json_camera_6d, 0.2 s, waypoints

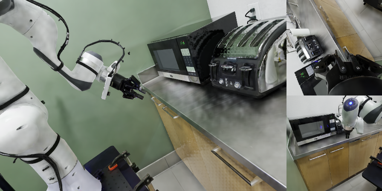R -3 -5 839, 89 46 -4, -34 70 63, 36. Camera 384, -39 -86 -34
{"arm": {"position": [-0.003, -0.005, 0.839], "rotation": [-0.314, 0.546, -0.777, -0.335, 0.702, 0.628], "gripper": 0.036}}

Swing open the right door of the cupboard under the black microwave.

{"arm": {"position": [0.016, 0.017, 0.882], "rotation": [-0.257, 0.492, -0.832, -0.267, 0.791, 0.551], "gripper": 0.036}}
